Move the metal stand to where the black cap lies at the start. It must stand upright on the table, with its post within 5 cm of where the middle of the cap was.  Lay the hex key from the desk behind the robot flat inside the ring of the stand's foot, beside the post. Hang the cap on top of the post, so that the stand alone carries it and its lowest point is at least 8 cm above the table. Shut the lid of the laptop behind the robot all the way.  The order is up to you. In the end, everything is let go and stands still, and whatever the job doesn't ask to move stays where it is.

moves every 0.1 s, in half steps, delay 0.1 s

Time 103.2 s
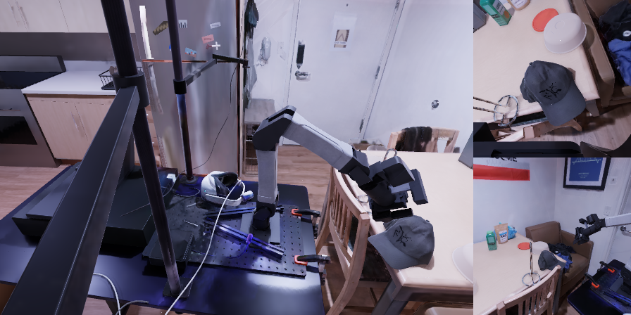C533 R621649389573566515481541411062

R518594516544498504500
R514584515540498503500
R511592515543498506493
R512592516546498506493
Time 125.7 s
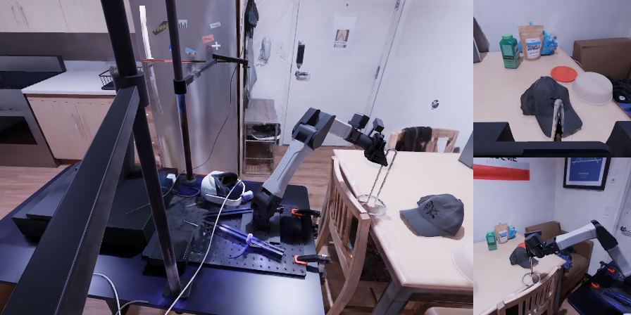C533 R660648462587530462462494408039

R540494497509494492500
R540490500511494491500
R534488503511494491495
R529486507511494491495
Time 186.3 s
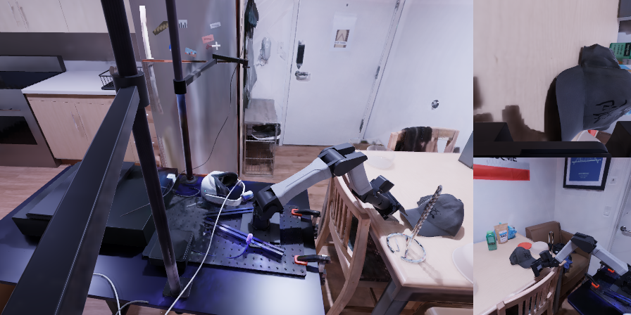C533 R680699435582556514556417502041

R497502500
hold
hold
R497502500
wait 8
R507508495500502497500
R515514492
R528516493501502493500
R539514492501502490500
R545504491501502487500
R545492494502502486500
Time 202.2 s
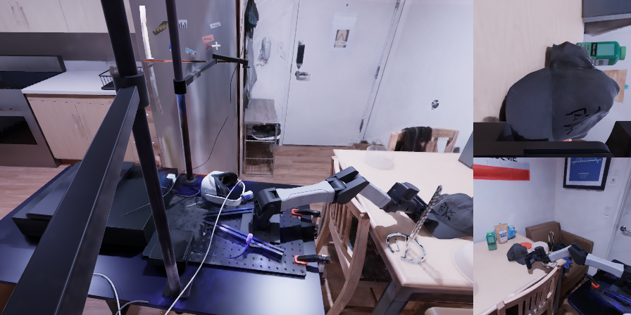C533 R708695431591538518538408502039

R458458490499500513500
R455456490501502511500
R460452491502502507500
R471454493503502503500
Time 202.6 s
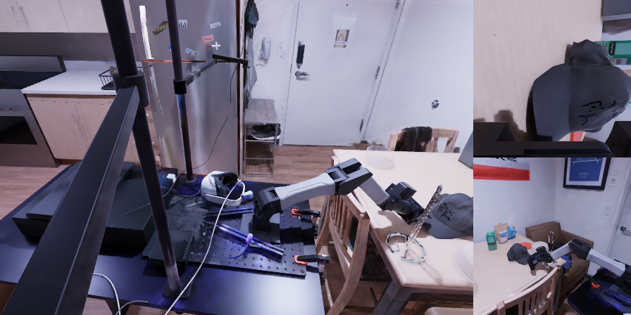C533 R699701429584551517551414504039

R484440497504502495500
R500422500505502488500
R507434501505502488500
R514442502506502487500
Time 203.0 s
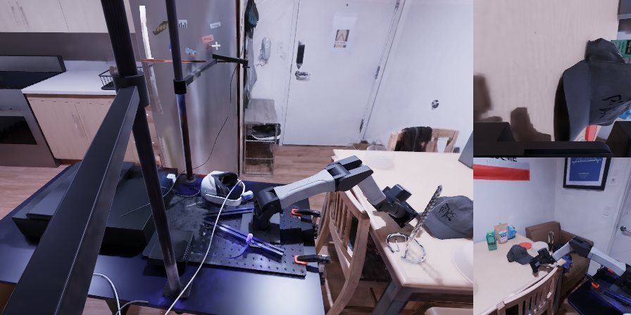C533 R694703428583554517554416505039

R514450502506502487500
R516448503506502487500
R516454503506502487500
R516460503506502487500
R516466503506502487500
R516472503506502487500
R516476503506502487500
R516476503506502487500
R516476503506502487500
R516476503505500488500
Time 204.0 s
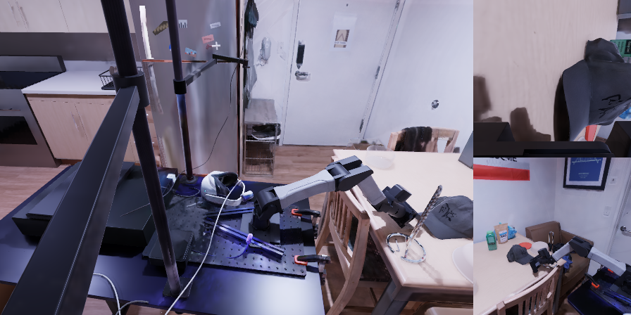C533 R695703428583553517553416504039

R516476503505500488500
R516476503505500488500
R516476503505500488500
R516476503505500488500
R516476503505500488500
R516470503505500488500
R516464503505500488500
R516458503505500488500
R516452503505500488500
R516452503505500488500
R516454503505500488500
R516454503505500488500
R516454503505500488500
R516454503505500488500
R516454503505500488500
R516454503505500488500
R516454503505500488500
R516436503505500488500
R516418503505500488500
R516402503505500488500
R516386503505500488500
R516386503505500488500
R520388504505500486500
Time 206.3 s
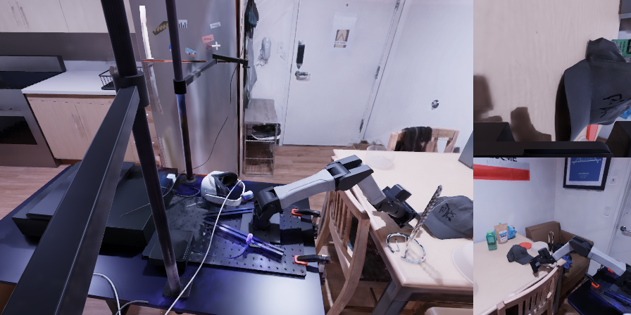C533 R693703428581556516556417505039

R524386505506500481500
R527386508507500480500
R529386507506500478500
R529386507506500478500
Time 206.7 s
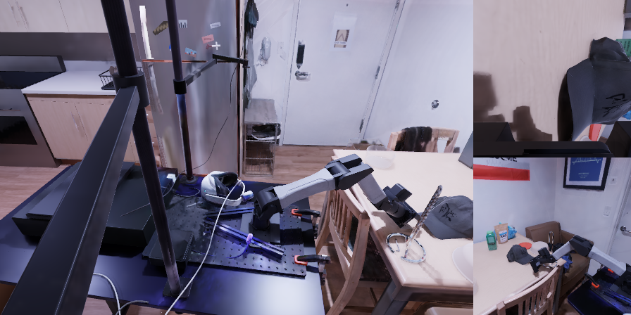C533 R693703428580558516557418505039

R530388508507500477500
R532392509507500477500
R529410507504500480500
R522440506503500484500
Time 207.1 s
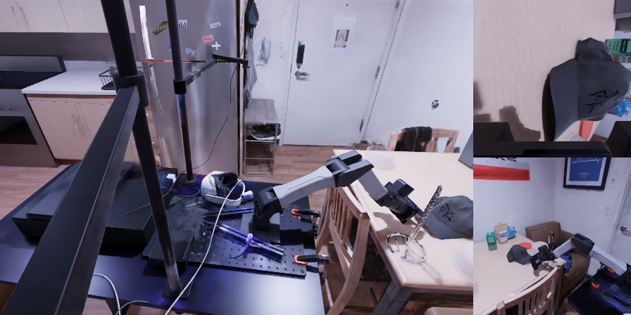C533 R695693428583553517553415504039

R513472503504500490500
R506496502
R502506501
R502506501
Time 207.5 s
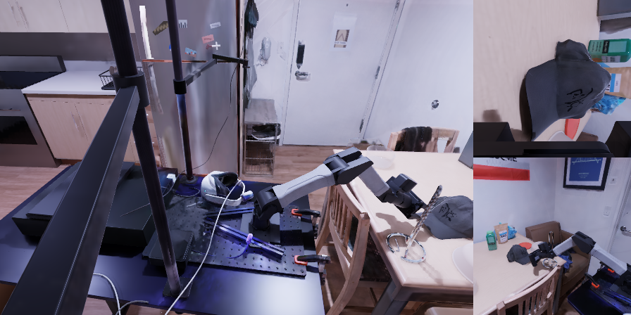C533 R697688429585549517549413502039

R500506500
R500508500
R500510500
R498510499
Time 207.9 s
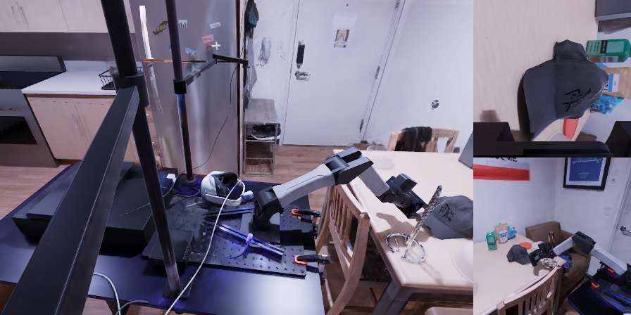C533 R697688429586548517549413502039

R498510499
R498510499
R498510499
R498510499
R499510502
R499510502
R499508502
R502518501
R504528501
R507536501497498503500
R508538499
R508536499
R508532497
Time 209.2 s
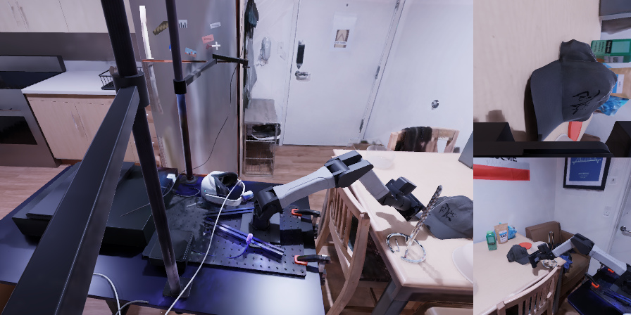C533 R698693429586549518549413502039

R507522498
R507520498
R506518500499498502500
R507520501
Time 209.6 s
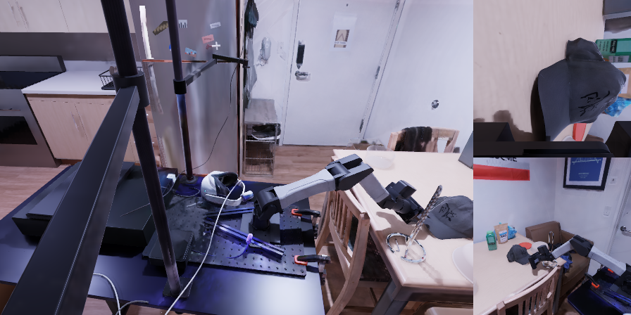C533 R699696428585549518549413502039

R506524500
R504526498497496503500
R504528498496496505500
R503524500
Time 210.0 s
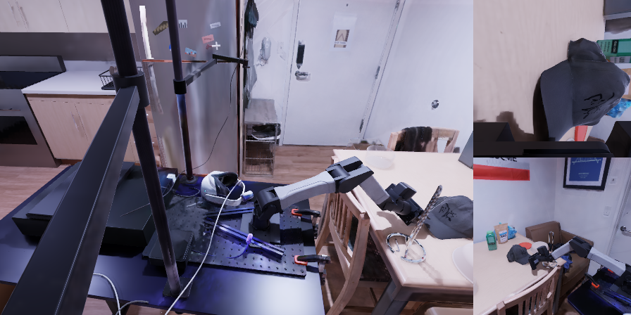C533 R700699428585549519549413502039

R501516498
R497514500496498505500
R497512500496498505500
R497512500496498505500
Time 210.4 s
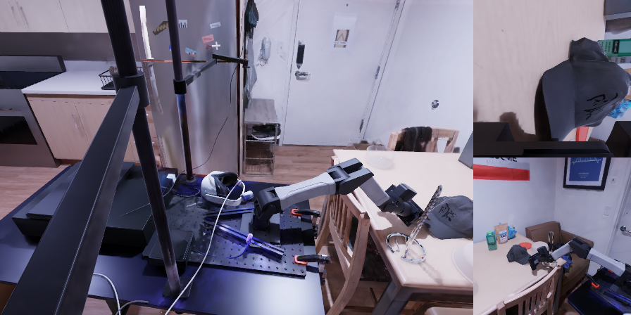C533 R700699428586548519549413502039

R497512500496498505500
R497512500496498505500
R496514499496498505500
R493514499498498506500
R496512499
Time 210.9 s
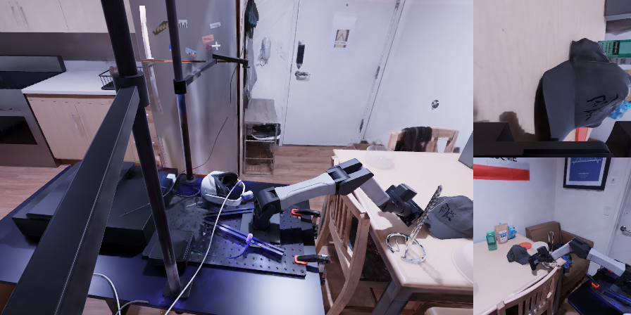C533 R700700428585549519549413503039

R496506499
hold
hold
hold
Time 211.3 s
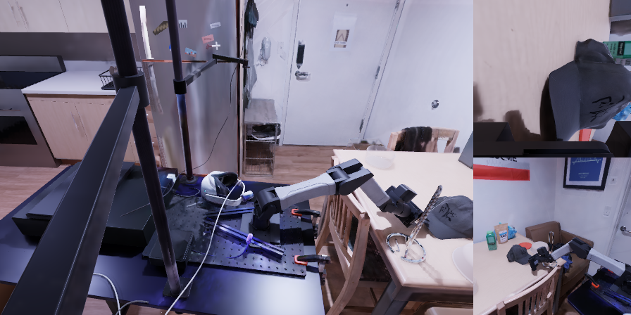C533 R700701428584550519551414504039

R507498501500500497500
R511498502501502496500
R513498503502502494500
R514498502501502493500
R516498503501502493500
R516494503501502493500
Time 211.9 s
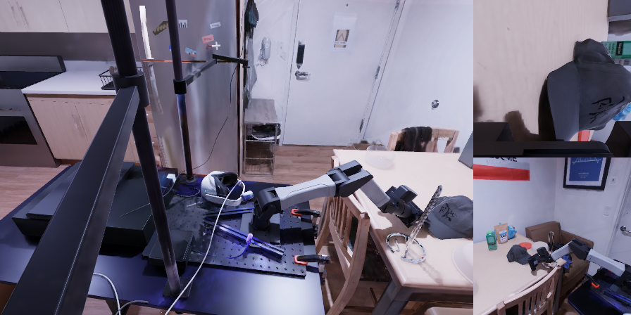C533 R702702429585549519549413503039

R517492505502502491500
R519490503502502491500
R516492503502502491500
R516494503502502491500
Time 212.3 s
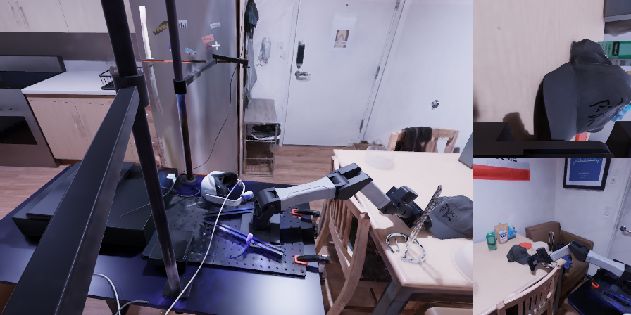C533 R704701429587546520547412503039

R517494505502502491500
R516492503502502491500
R516492503502502491500
R516490503502502491500
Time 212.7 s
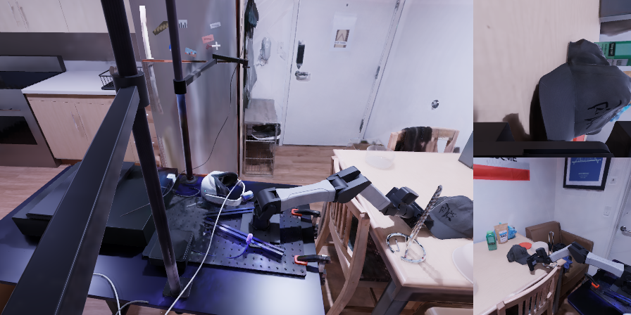C533 R706702430588543520544410502039

R516490503502502491500
R511488502502502494500
R509484502502502494500
R509484502
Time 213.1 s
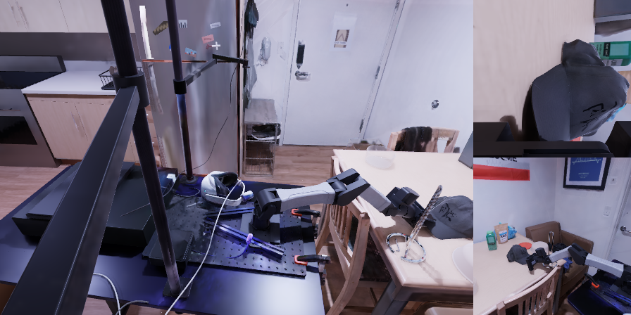C533 R708701430589540520541409502039

R509482502
R507480504502502494500
R506482502
R506478502502502494500
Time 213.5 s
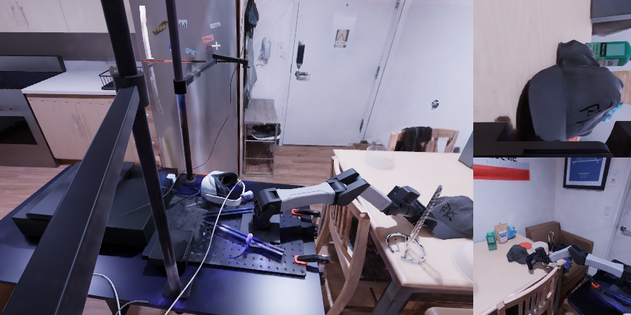C533 R709699430590539520540408502040

R507472504502502494500
R509470502502502494500
R509470502502502494500
R509470502502502494500
R509470502502502494500
R509470502502502494500
R507472504502502494500
R506476502502502494500
R504480501
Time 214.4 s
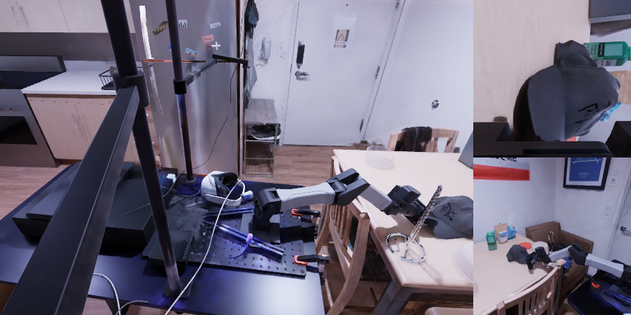C533 R709698430590539520539408501040

R504480501
R503480503
R503482503
R505482504
R505482504
R503482503
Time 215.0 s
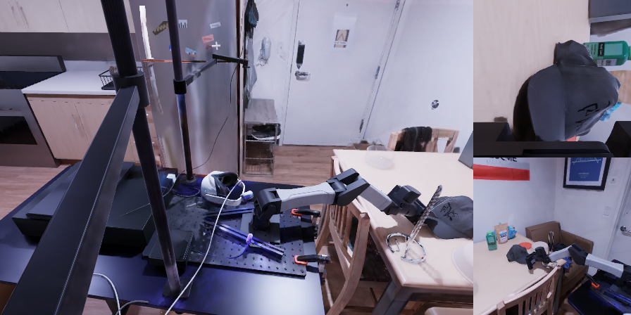C533 R709698430590538520539408501040

R504482501
R503484500
R503488500
R501492498
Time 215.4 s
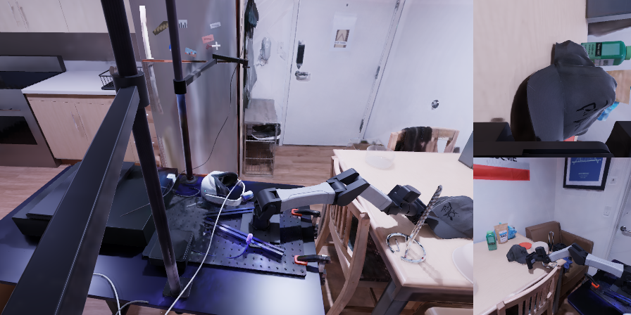C533 R710697430591537520537407500040

R500496500
hold
R497506500
R497510497
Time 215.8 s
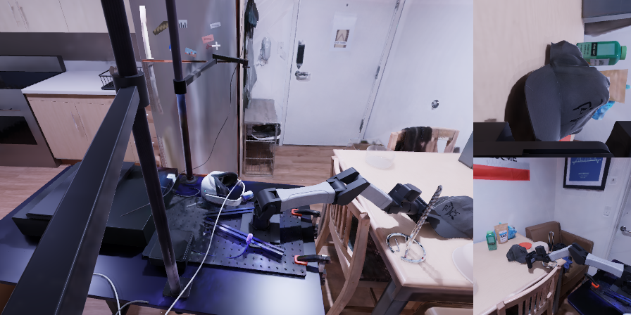C533 R710695430591536520536407500040

R497510497
R497506500
R499506502
R499504502
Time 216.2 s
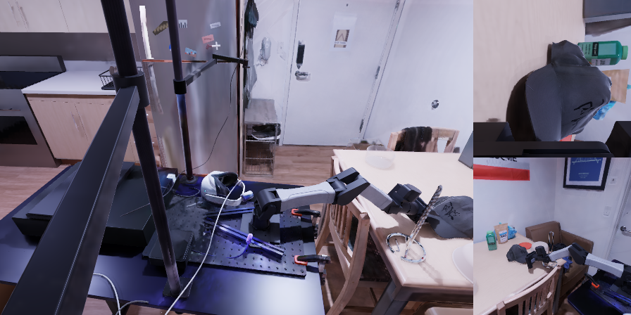C533 R710696430591536520537407500040

hold
hold
R503500500500500500461
R506496500500500500461
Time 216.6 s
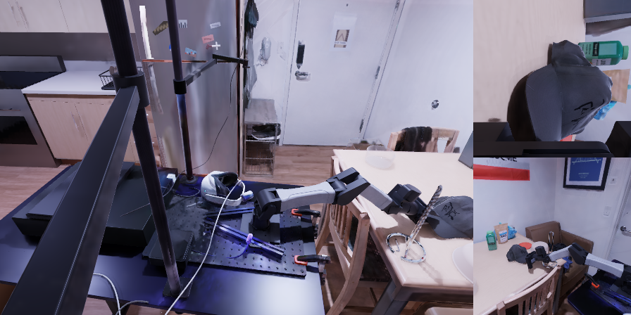C533 R710696430591536520537407500026

R509490502500500497474
R511484502500498494491
R510486504498498493492
R510490504498498493494
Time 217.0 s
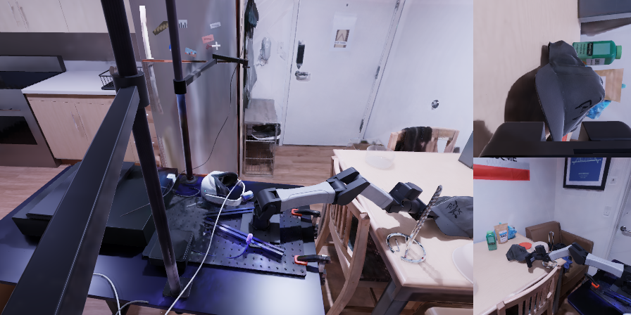C533 R711692430592533520534406500006

R510486506497498492495
R512480505498498490495
R507482504495496490496
R506482502495496490497
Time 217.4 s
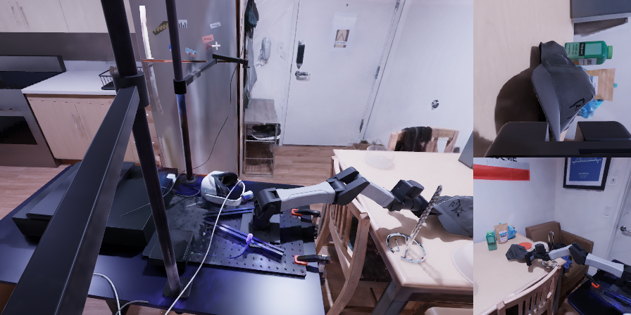C533 R713688430593530520531405499004

R505466504496496486497
R502452504496496483498
R502436504497496479498
R502416504497496476498
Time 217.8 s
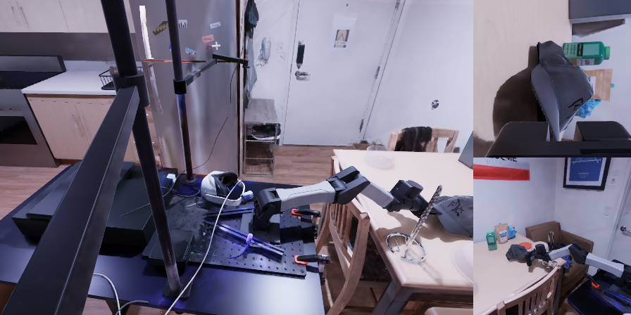C533 R712687430594529520529404500003

R502400504498496469498
R500388503498496466498
R500376503499496462498
R497374503500496460498
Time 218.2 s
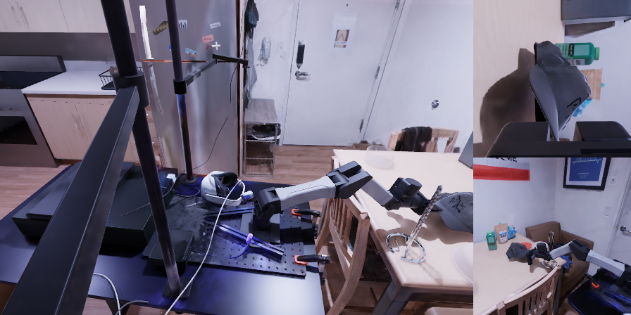C533 R711681430595524520524403501003

R499396504501498466498
R502420504500498473498
R505446504499498480498
R503464503496498486498
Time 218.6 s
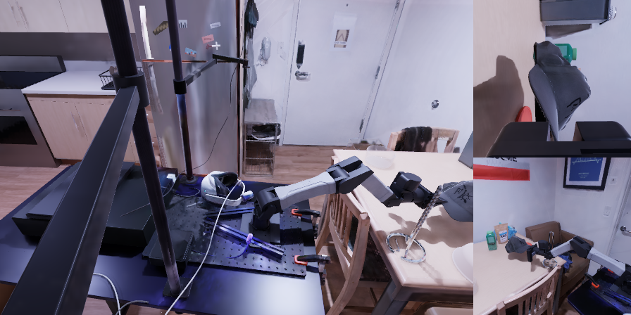C533 R710670430597512521513401499003

R502472504496498489498
R502472504496498489498
R502476504498498490498
R502482501498498493498
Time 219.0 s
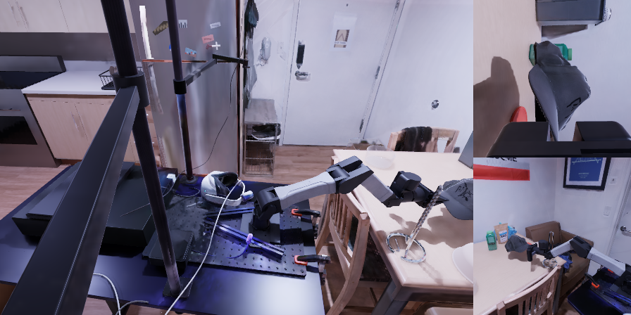C533 R711668430597510521510400501003

R502488501
R502492501
hold
hold
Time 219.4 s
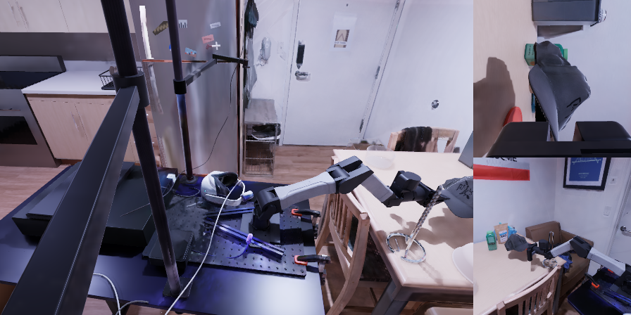C533 R711667430598508521508400501003

hold
R475460504500502500498
R448422508500506500498
R432386507501508496498
R432350514502510486498
R432342517502512483498
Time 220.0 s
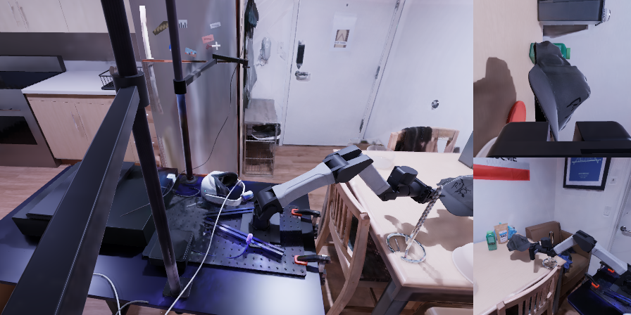C533 R701656430597512519511401502003

R427362513502514489498
R425388506500514494498
R428410500500516500498
R428422498497516503498
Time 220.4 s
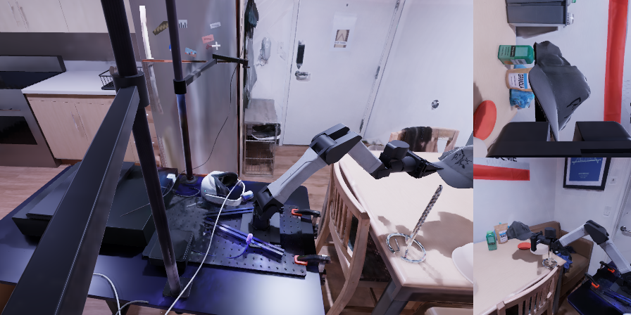C533 R690631434599502516502400501003

R429428499496516507498
R425436495495520512498
R423444491495524512498
R425472474494532513498
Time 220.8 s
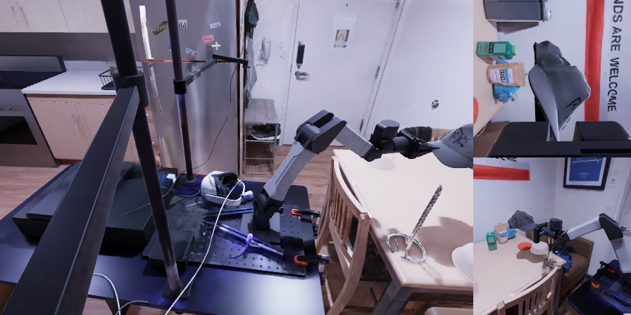C533 R676607435599495509495400499003

R432498459491538513498
R450528454491538516498
R458550442491544516498
R457556433491550513498
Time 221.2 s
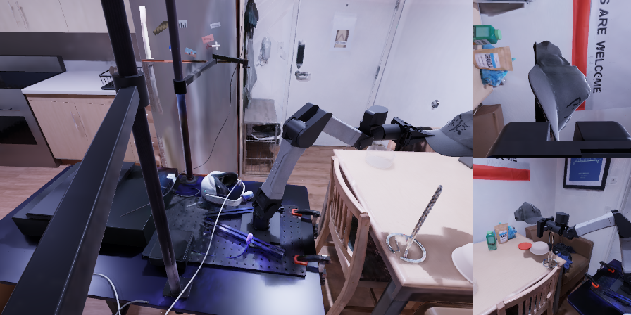C533 R666599430600493494493400500003

R451552425491554508498
R447538421492556501498
R444528427494554495498
R448522435497548492498
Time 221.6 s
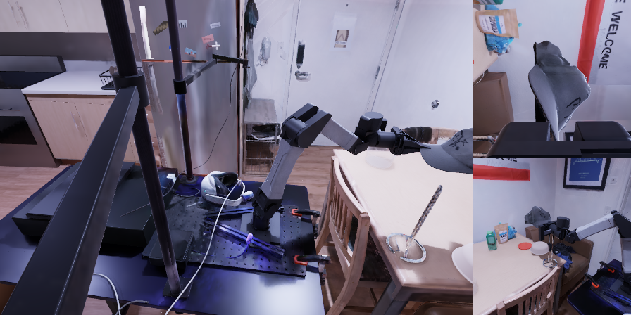C533 R659605419595495470496400507003

R453522448498540493498
R468522464498528496498
R477530477498520499498
R482538487499514502498
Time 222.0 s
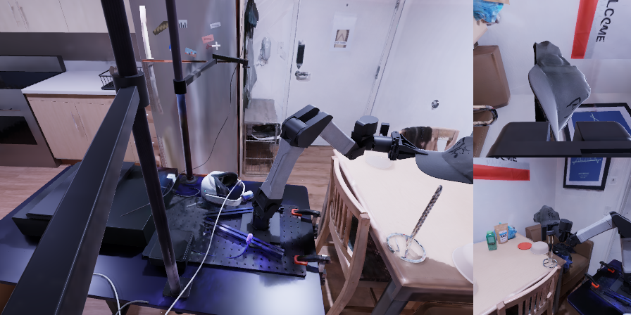C533 R652605412589490455492401508003

R487544491499510504498
R490548496498508506498
R494546500498506506498
R496546502498506506498
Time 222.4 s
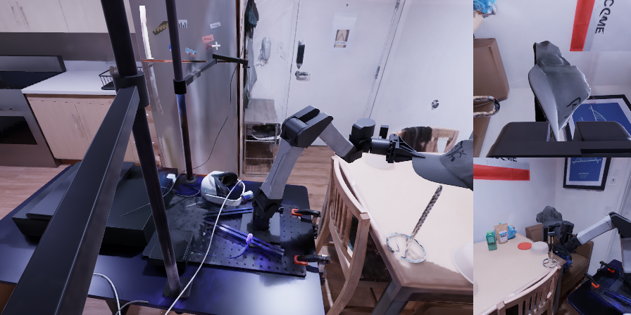C533 R650607410587488452491401508003

R497550503498506506498
R499554502496504507498
R502552504496504510498
R506552505495502512498
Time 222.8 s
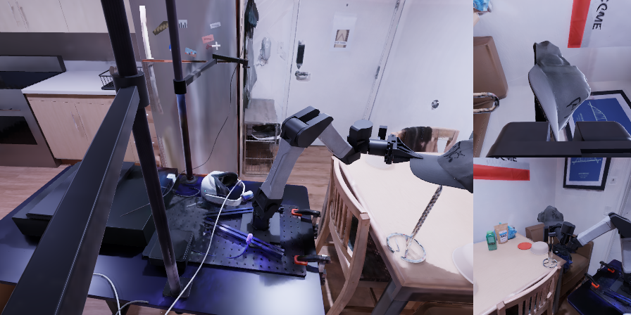C533 R648608410586486451488401507003

R509548505495502512498
R510548506495502512498
R510548506497502513498
R510550506497502513498
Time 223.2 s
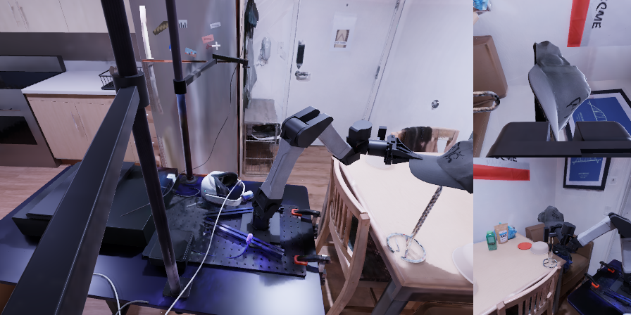C533 R647608410586486451488401507003

R510548506497502513498
R510542506495500512498
R506526505498500509498
R502510501
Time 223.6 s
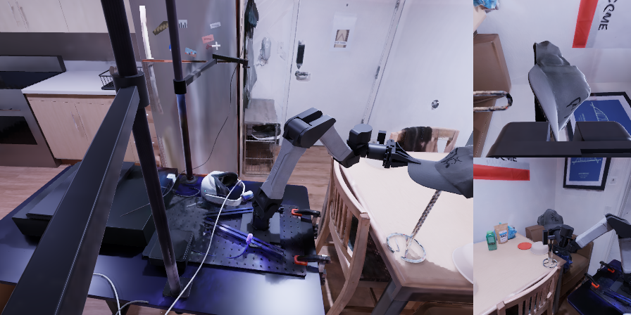C533 R649613410586489450492401509003

hold
hold
hold
hold
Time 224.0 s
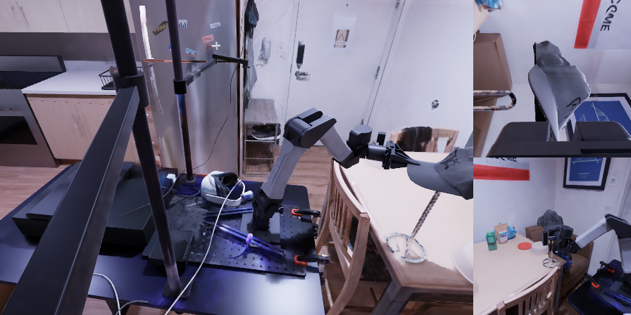C533 R649614410586490450494401509003

hold
hold
R500496500
R500494500
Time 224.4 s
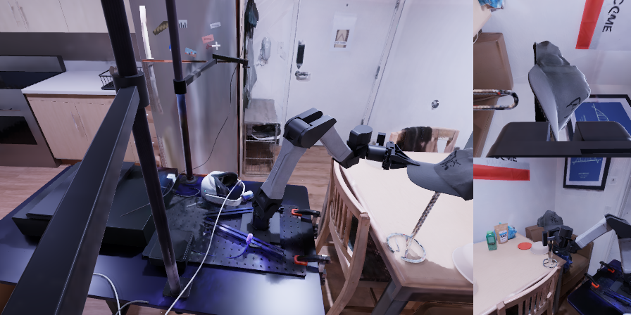C533 R649614411586491450495401510003

R500494500
R497520503
R493548505501502496498
R492572506
R491592508
R490588505
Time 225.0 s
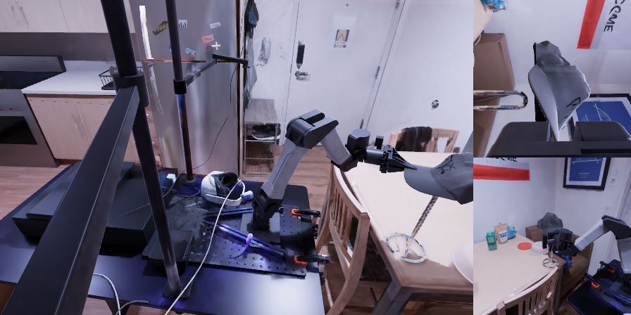C533 R648624412586492450496401510003

R489570504502502491498
R487552502503502487498
R486544501503502487498
R486528498502502489498
